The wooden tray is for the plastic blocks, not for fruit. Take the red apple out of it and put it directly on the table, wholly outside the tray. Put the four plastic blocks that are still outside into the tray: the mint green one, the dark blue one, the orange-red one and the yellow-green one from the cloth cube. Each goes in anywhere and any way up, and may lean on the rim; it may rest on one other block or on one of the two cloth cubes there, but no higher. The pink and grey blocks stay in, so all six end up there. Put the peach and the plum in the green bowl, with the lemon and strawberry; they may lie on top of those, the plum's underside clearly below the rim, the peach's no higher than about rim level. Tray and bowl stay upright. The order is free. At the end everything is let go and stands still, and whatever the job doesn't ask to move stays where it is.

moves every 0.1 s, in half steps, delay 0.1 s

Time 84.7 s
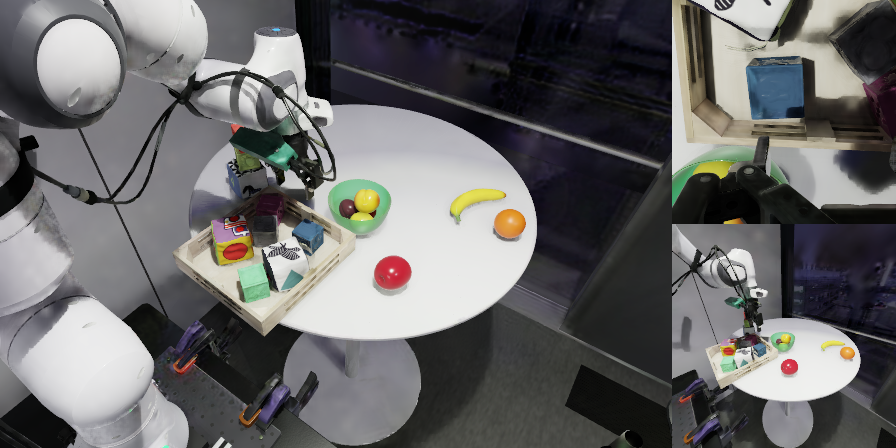C546 R479661431503600501420502560079e430538336

R452468557498520507500
R455472560498520507500
R451474566498522507500
R445472577498524507500
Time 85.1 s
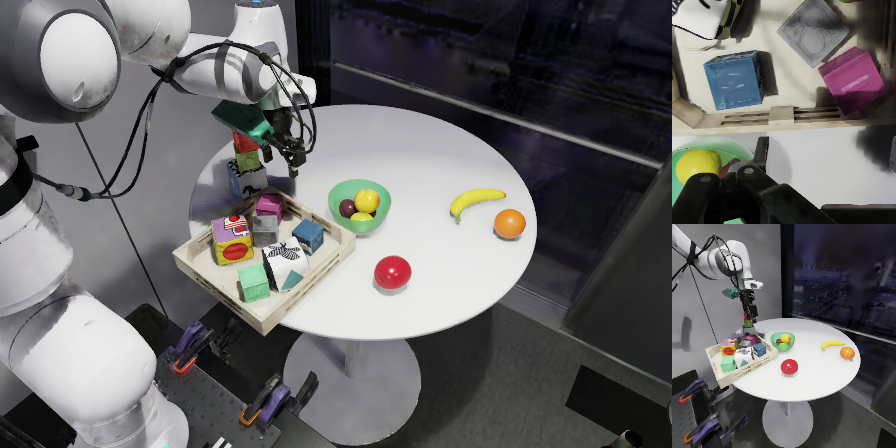C546 R470652440503600501428501569079e429538337

R451480568497518506500
R451478571497518506500
R453478573497520506500
R451474580496522504500
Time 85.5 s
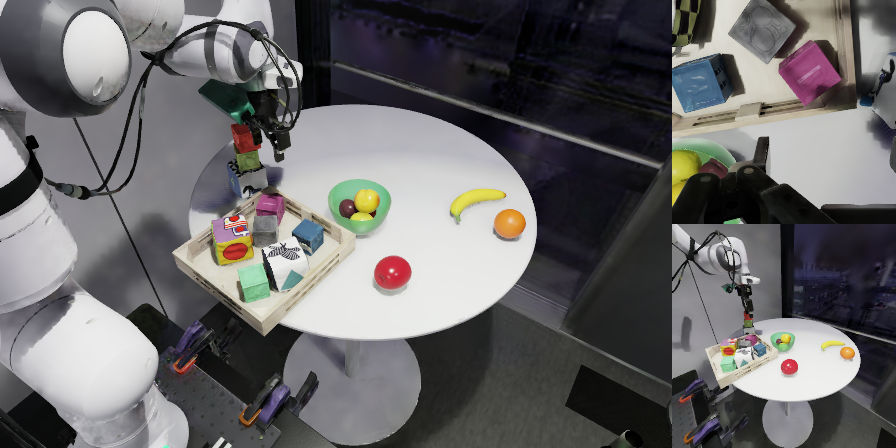C546 R463647449502600502435500576079e429539340

R458480567496516504500
R455482573496516504500
R452484576496518504500
R451484580496520504500
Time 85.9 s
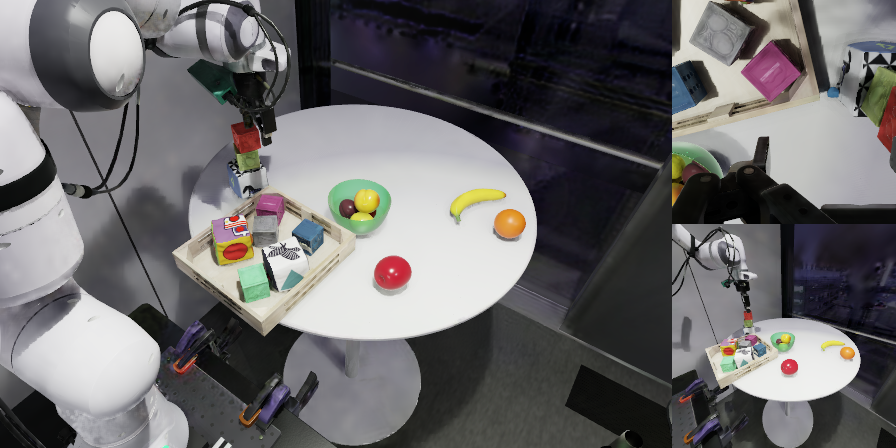C546 R456642458502600502443500582079e429541345

R456486570496518504500
R461500565497514503500
R469512555497510503500
R472520547496508504500
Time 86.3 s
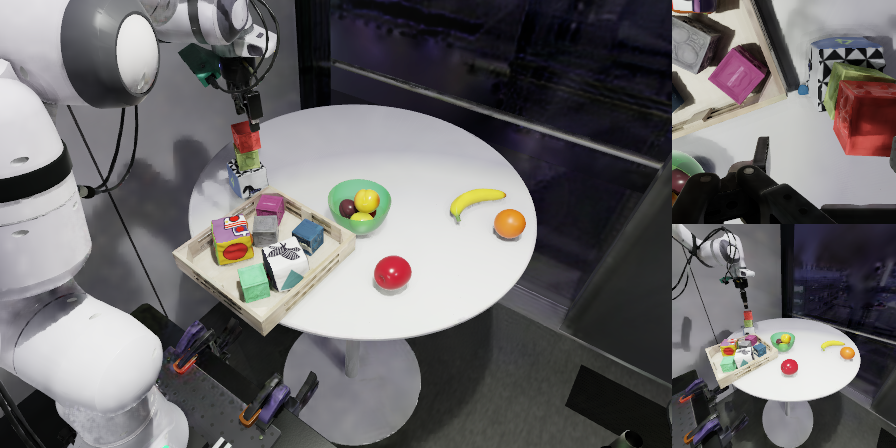C546 R450640467502600502450499586079e430543351

R475522541496506504500
R477518537496504504500
R480516532
R480512529
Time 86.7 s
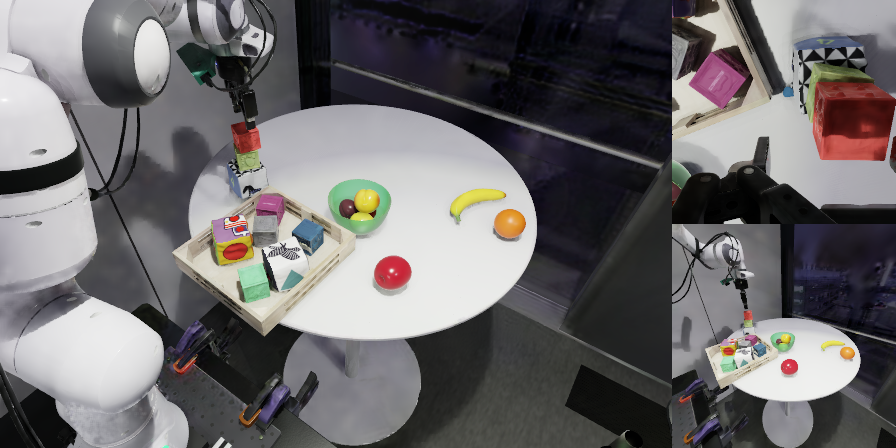C546 R448642471502600501452500588079e431546355

R480512526497502503500
R480512526
R482512522
R485510516
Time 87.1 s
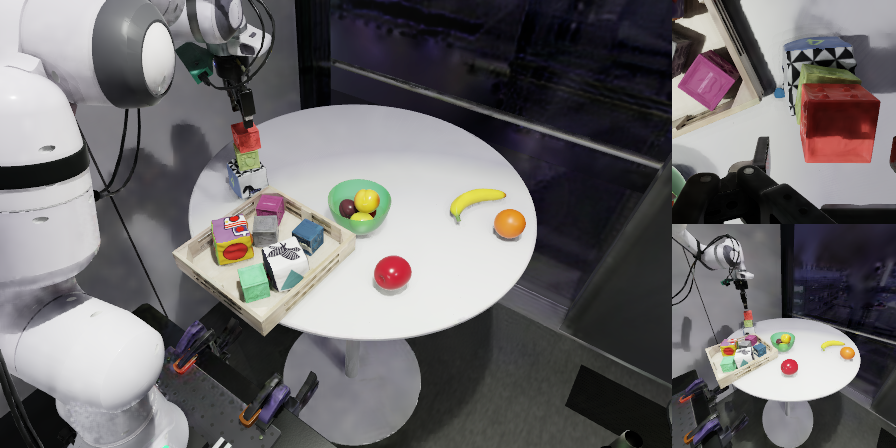C546 R446642474502600502453500588079e431547357

R488510514
R491508511
R491508508
R491508508
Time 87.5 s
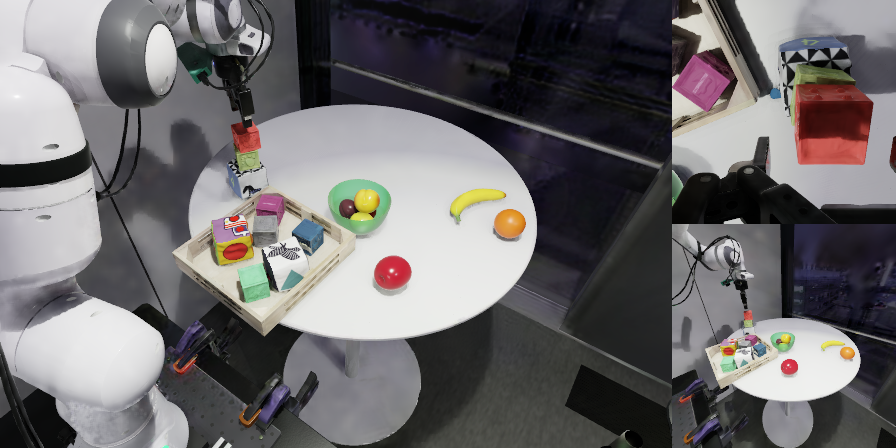C546 R445643475502600502453500588079e431548358

R490508507
R493506507
R495504507
R500502503
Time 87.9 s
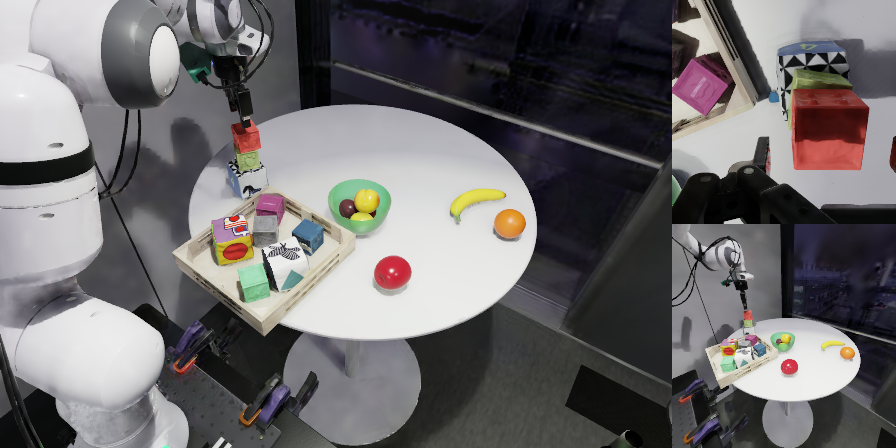C546 R444643476501600500453500588079e431548359

hold
hold
hold
hold
